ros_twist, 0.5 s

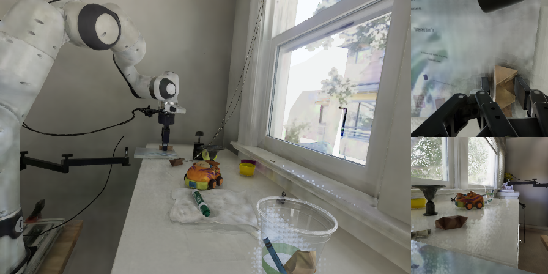R 437 464 25, 0 -1 -100, 5 100 -1, 36. Camera 306 -588 232, 30 95 -13, 95 -29 8

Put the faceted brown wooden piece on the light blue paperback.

twist: {linear: {x: 0.003, y: -0.028, z: 0.106}, angular: {x: 0.00, y: 0.00, z: 0.03}}
gripper: {position: 0.035}
